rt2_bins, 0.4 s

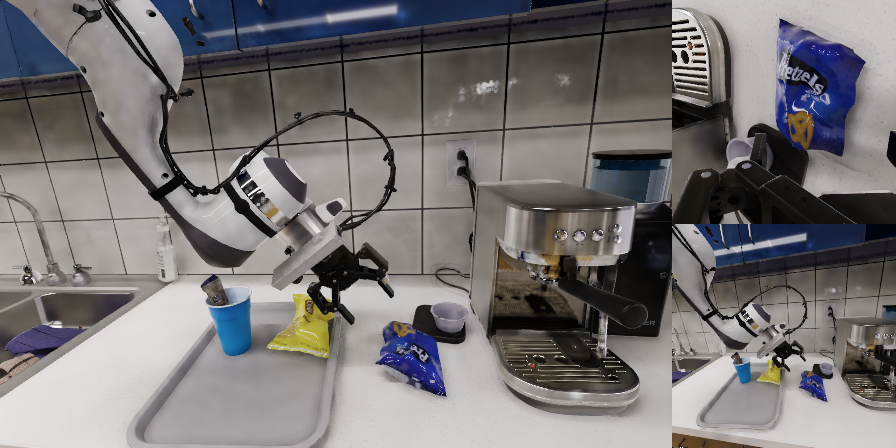R 531 -268 109, 3 -60 -80, -5 80 -60, 87. Camera -3 -337 414, 94 22 -25, 21 -97 -7

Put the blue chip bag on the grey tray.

0 120 112 102 128 128 126 0
